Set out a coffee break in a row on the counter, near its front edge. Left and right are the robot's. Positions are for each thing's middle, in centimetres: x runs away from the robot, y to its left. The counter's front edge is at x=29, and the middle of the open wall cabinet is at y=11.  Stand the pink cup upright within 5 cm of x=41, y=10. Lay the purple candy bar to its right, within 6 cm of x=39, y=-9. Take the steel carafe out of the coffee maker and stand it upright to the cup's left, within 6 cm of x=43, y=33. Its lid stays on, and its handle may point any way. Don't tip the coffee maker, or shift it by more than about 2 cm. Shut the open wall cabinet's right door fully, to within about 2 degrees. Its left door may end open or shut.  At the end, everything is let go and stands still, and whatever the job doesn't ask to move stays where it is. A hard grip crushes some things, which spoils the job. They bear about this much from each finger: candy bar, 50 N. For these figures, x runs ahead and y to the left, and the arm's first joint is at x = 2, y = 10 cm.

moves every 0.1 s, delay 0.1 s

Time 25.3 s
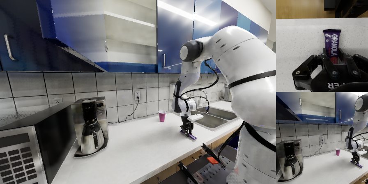C508 R608617405511597479407502463041e586456359

R498502496500500502527
R499501496500500501518
R499500497500500500509
R500499498
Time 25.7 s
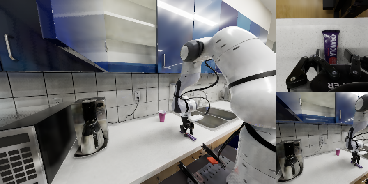C508 R607618405509597479407501463072e587456360

R499499499
hold
hold
hold
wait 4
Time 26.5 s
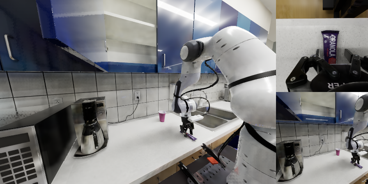C508 R607618404509597479407501462072e587456360

R502499499
R502499499
R501485502
R499472506
R493460512500501500472
R487453515500501500472
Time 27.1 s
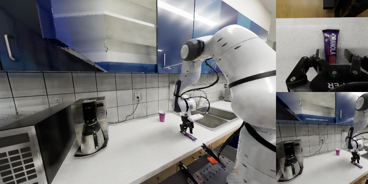C508 R607615406510598481407502462071e587454358

R474455526502500500475
R464460536503500499484
R457466543504500498494
R455471548504500497500
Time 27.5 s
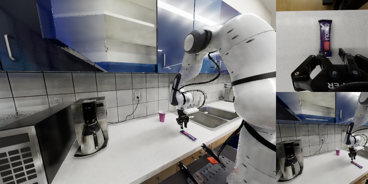C508 R599603414509599485407503463044e586448351

R455475550504500497500
R457476551504500496500
R458477552504500496500
R458478554504500496500
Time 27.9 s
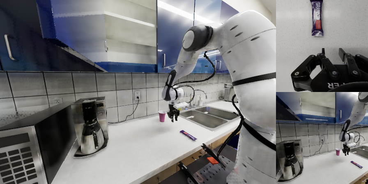C508 R584593429510599493407506463044e581447348

R457481555504500496500
R457482556504500496500
R457484555504500495500
R457485555504500495500
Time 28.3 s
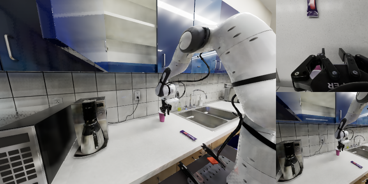C508 R570585444511599501408510463044e577449349

R463488549503500495500
R468491543502500496500
R479497533501500496500
R487500525500500496500
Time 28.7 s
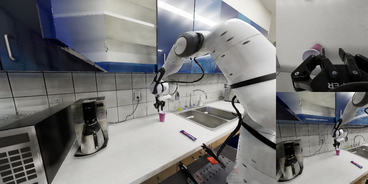C508 R558578457512599506408514463044e572453352

R494504516499501497500
R498505510498501497500
R500505507498501497500
R501505505498500497500
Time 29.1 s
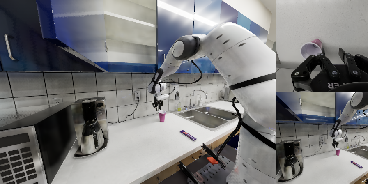C508 R556578461513599508408515463044e571455354

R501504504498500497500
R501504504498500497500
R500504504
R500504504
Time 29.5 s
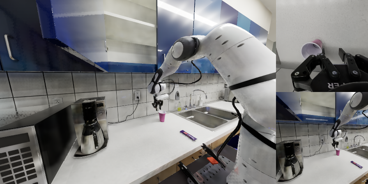C508 R556578461515599507408516463044e570456355

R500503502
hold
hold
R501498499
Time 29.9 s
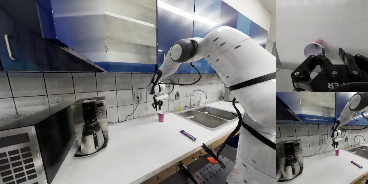C508 R556579462516599506409517463044e570458356

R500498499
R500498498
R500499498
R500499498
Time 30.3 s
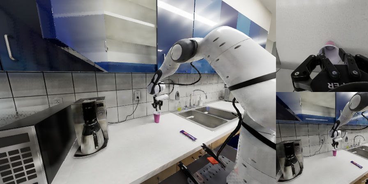C508 R556579462516599506409517463044e570458356

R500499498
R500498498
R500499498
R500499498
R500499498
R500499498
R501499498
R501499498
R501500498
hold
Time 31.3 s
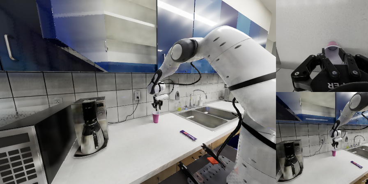C508 R556579462516599506409517463044e570457356

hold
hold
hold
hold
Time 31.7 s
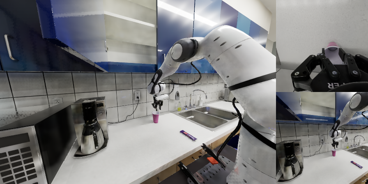C508 R556579462516599506408517463044e570457356

hold
R487502502500491500500
R474504503500482500500
R463506505500475501500
R458507509501471501500
R469522513501477501500
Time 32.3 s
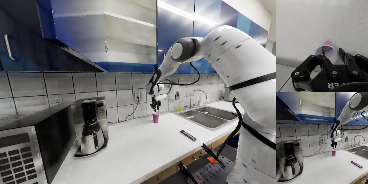C508 R549580460515599507416516449044e569458356

R481537517501483501500
R494546519501490500500
R500548520502494500500
R501540520502497500500
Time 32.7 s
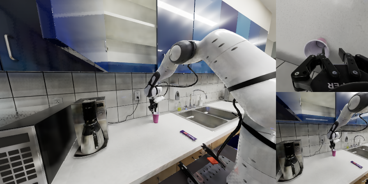C508 R543587460513599509425515436044e568461358

R499531518502498500500
R497521517
R496514516
R496510514502498501494
